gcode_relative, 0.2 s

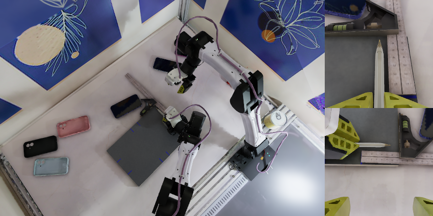R 426 -218 151, -4 63 -77, 100 7 1, 48. L 370 -122 39, 84 5 -54, 6 -100 1, 7. Camera 195 58 999, 22 -20 -96, -66 -75 0

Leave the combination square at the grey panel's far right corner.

T1 G91 G1 X0.2 Y-4.0 Z1.1 A0.0 B0.0 C0.0 S47.7
T2 G91 G1 X0.3 Y0.6 Z-2.9 A0.0 B0.0 C0.0 S0.0
